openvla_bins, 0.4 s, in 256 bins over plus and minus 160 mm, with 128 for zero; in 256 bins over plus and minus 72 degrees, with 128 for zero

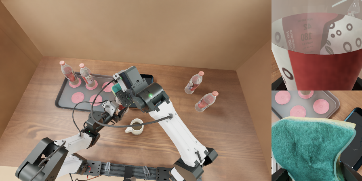R -50 12 637, -38 -1 93, 78 -54 31, 54. L -75 79 782, 67 -56 49, 73 60 -32, 62. Camera 895, 2 -48 -88

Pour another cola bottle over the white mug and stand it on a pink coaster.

133 117 134 125 133 134 77 94 119 136 129 126 123 127
